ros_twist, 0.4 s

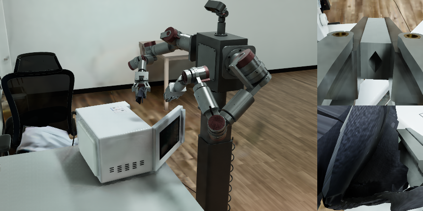R 353 -168 309, 31 86 -41, 94 -34 0, 37. L 268 45 346, -7 -81 -58, -100 10 0, 0. Camera 941 1739 977, -32 -88 -34, -94 34 0

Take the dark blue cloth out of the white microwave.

right_twist: {linear: {x: 0.006, y: -0.014, z: 0.016}, angular: {x: -0.01, y: 0.01, z: 0.01}}
right_gripper: {position: 0.000}
left_twist: {linear: {x: 0.000, y: 0.000, z: 0.000}, angular: {x: 0.00, y: 0.00, z: 0.00}}
left_gripper: {position: 0.000}
